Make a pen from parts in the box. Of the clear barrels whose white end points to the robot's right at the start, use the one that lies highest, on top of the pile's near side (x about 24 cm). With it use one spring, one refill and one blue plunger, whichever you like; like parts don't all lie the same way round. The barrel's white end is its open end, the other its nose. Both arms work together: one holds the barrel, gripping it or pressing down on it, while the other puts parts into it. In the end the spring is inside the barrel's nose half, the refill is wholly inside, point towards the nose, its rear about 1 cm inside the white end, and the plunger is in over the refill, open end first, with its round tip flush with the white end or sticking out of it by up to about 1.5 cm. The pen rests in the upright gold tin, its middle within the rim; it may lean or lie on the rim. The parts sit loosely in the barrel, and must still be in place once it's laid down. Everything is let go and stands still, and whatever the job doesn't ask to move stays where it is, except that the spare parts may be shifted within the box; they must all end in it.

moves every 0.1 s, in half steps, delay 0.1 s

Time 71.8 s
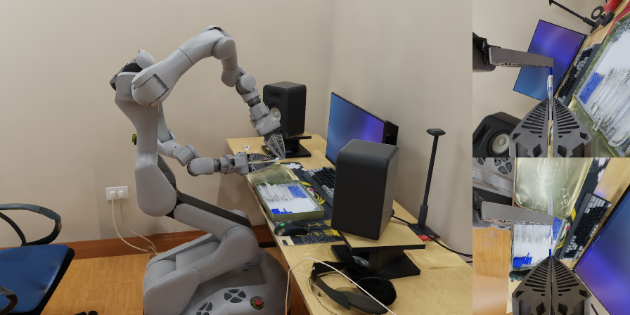C520 R548663698543585470586471543000e487548661 L543672718595504531510590458008e422659760

R493504504
R493504502
R493504502
R493504502
R493506504
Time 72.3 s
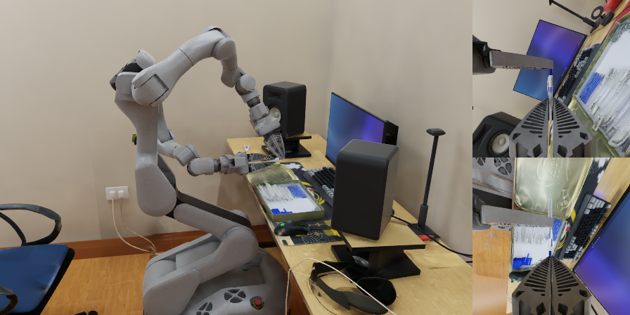C520 R548664699544585470586471543000e487548661 L543672718595504531510590458008e422659760

R493506504
R493506504
R493504502
R494504500
R494504500
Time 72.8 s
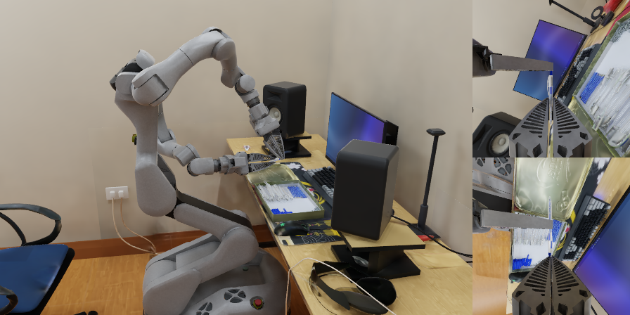C520 R547664700544585470586471543000e487549662 L543672718595504531510590458008e422659760

R494504498
R494502498
R494502498
hold
hold
hold
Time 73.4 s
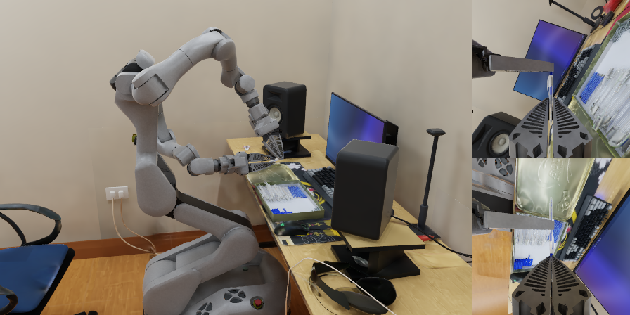C520 R546665700543585470586472542000e487549662 L543672718595504531510590458008e422659761

hold
L504502501e501500502
L509510507501504504493e503494518
L518522517504510507493e505486543
L523526529508516510493e507478566
L527526538509520511493e508466583
L527528545513522514493e508456593
L526528551516524517493e508444598
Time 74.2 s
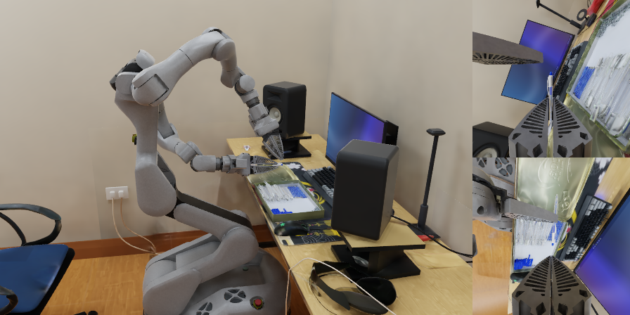C520 R546665700543585470586472542000e487549662 L547680722597512519496592461008e423654774

L519528553518524519493e506432599
L509526558521524520493e505422597
L500524560523524523493e500414591
L491522564525522523493e496412582
L484516564525518523493e494412569
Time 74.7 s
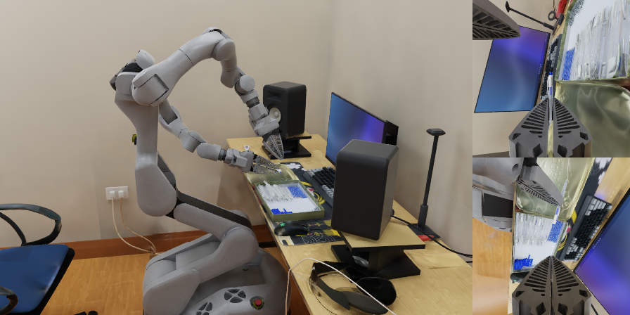C520 R546665700543585470586472542000e487549662 L549690733595531501470593479008e424637796

L479514561523514521493e493418556
L479508552518512517493e492430543
L481506540515510514493e492444531
L489500526510506509493e493466519
L497496512e498486506
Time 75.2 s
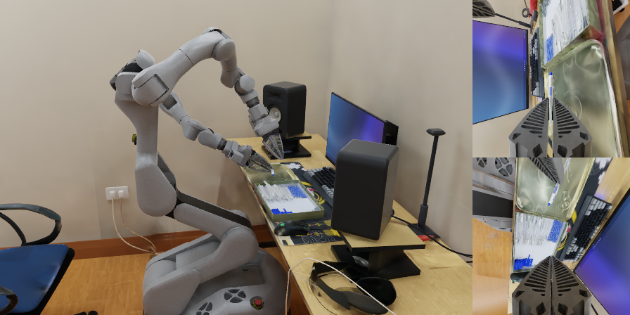C520 R546665700543585470586472542000e487549662 L543696745588547497453588498008e422620808

L501494502
L501496498
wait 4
L500508500501500513493
L500516500501500525493
L505512504501500527493
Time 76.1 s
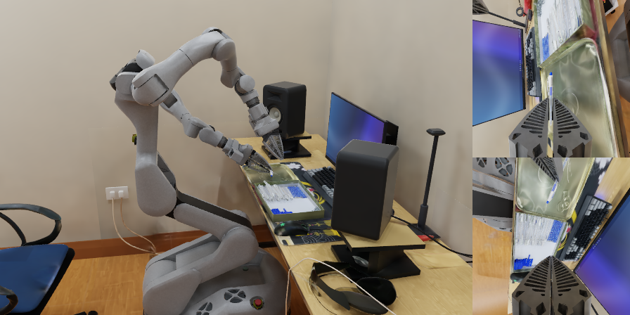C520 R546665700543585470586472542000e487549662 L542698745584553497447584500008e423618809

L506510502500500523493
L506506500500500516493
L504506501499500510493
L503510505
L499512502501500504493
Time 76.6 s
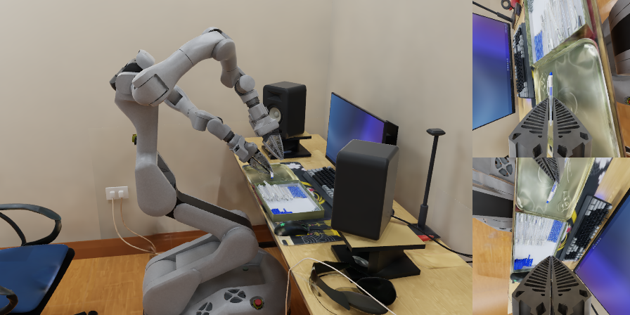C520 R546665700543585470586472542000e487549662 L543700745575566497434575500008e428614809

L499514502
L501510502
L503508503
L502506501
L500504500
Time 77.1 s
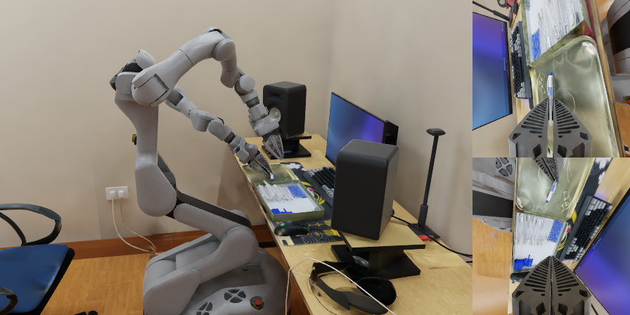C520 R546665700543585470586472542000e487549662 L543703745574567497433574500008e429615809

hold
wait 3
L499502502500498500514
L499502502500500500507
L499502502500500500506
hold
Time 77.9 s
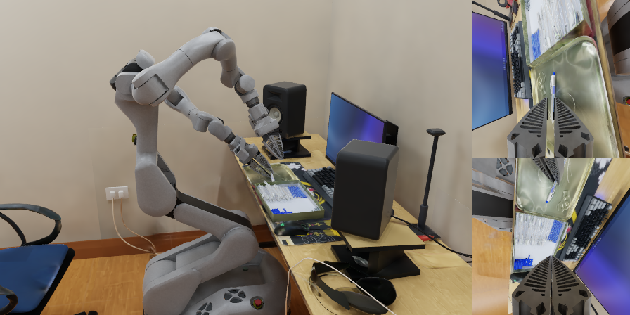C520 R546665700543585470586472542000e487549662 L543703745574567497433574500015e429615808

hold
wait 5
R502490494500500500514 L496494501
R503480488500500500514 L490490499
R506472485500500500512 L486486498
R505476489 L488490497
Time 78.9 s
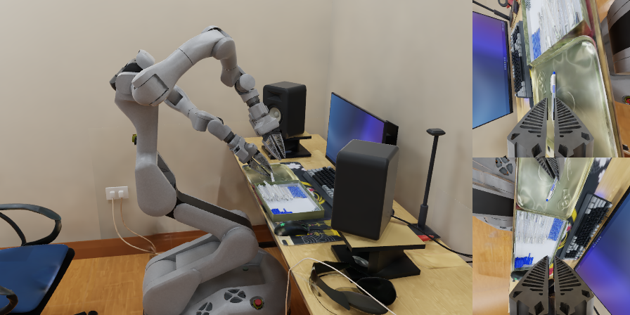C520 R547663698543585470586472542012e486547661 L542702746575567497433575500015e428614809

R509468484 L486478505
R508458477 L481468507
R512452472 L483452522
R512450470 L487446534
R512450470 L489438541
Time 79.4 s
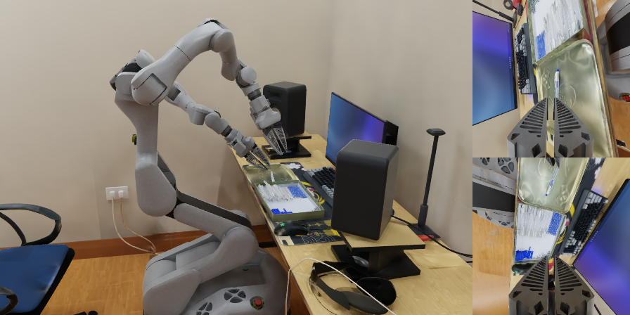C520 R548655694542585470586472542013e485540656 L539694749574567497433574499015e425607812

R512450472 L489438541
R509468484 L493464525
R506486493 L496488507
R503498497 L497496495
L500496494
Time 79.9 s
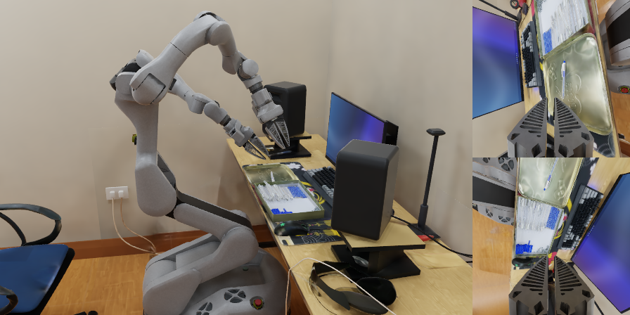C520 R549648689543585470586472542013e482534651 L537685756574567498433574500015e419594815

L500498494
L500496494
L500496494
hold
hold
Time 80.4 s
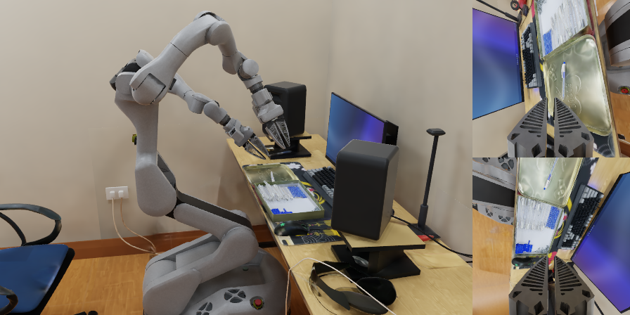C520 R549648689543585470586472542013e482534651 L537685755574567497433574500015e419594815

hold
hold
hold
hold
hold
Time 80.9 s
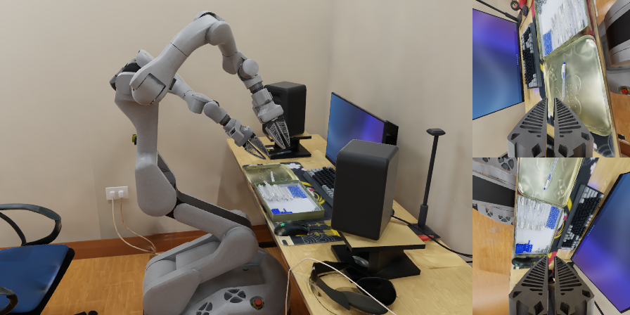C520 R549648689543585470586472542013e482534651 L537685755574567497433574500015e419594815

hold
hold
hold
hold
hold
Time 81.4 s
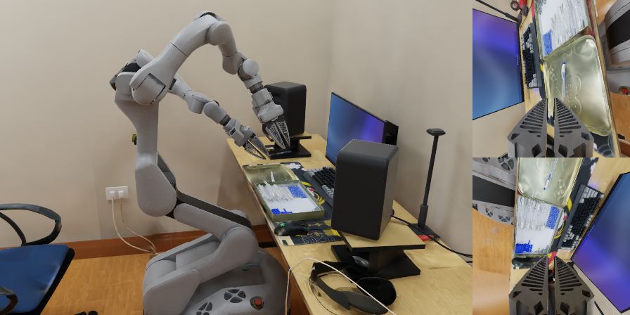C520 R549648689543585470586472542013e482534651 L537685755574567497433574500015e419594815

hold
hold
hold
hold
hold
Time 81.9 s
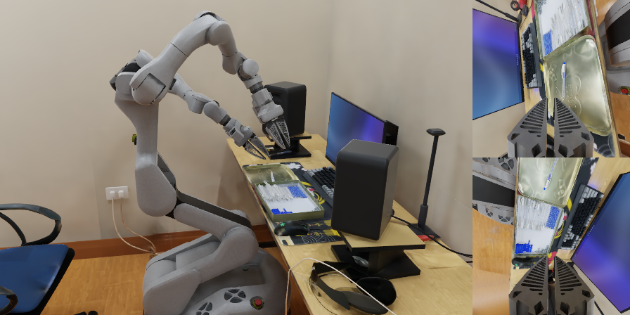C520 R549648689543585470586472542013e482534651 L537685755574567497433574500015e419594815

done
